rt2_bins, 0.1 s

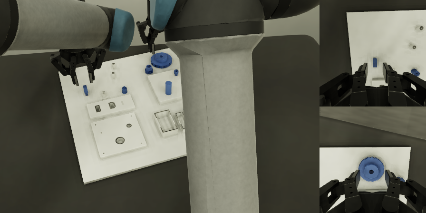R 706 -148 62, 1 -1 -100, 14 -99 1, 48. L 611 75 64, 0 0 -100, 14 -99 0, 29. Camera -126 4 716, 67 -12 -73, -17 -98 0

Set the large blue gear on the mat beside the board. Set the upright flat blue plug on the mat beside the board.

0 128 128 128 128 128 128 111 129 128 128 128 128 128 168
